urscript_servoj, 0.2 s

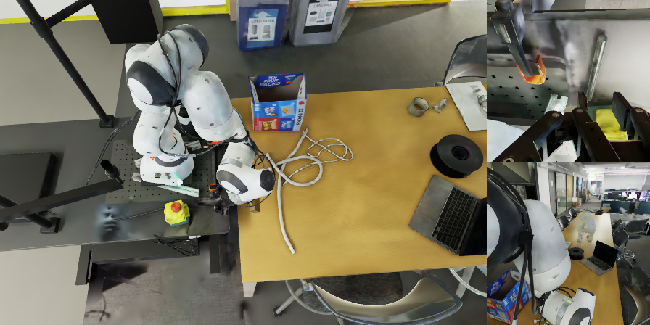R joints -13 7 -23 -159 -15 132 158, 156 -172 153, -55 12 -82, -6 -99 -10, 33. Camera 259 -599 1319, 2 45 -89, 100 -4 -1
servoj([-0.2250, 0.1255, -0.3943, -2.7680, -0.2572, 2.3091, 2.7649])
rq_move(161)

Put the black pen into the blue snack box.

servoj([-0.2248, 0.1205, -0.3951, -2.7725, -0.2593, 2.3053, 2.7670])
rq_move(162)
